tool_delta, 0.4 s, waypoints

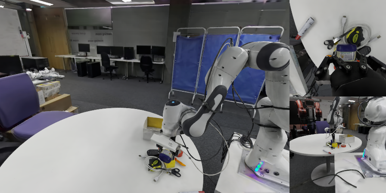R 148 613 623, 0 100 0, -83 0 56, 71. Camera 681, 1 37 93, 100 -4 0

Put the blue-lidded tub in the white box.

R500498453501500500460
